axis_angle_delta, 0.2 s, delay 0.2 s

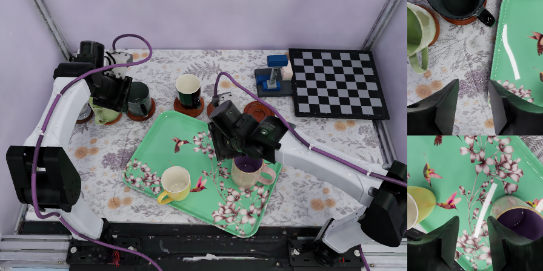R 240 -25 175, 53 32 -79, 38 -92 -11, 37. L 377 277 178, 45 -19 -87, -35 -94 2, 35. Camera -176 4 948, 51 3 -86, 1 -100 -2

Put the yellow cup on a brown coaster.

right position: -2.2 5.1 -0.1; rotation: -0.74 -0.46 -0.49 5.8; gripper: 3.6
left position: -3.3 -1.5 -0.8; rotation: 0.21 0.42 0.88 10.1; gripper: 3.6
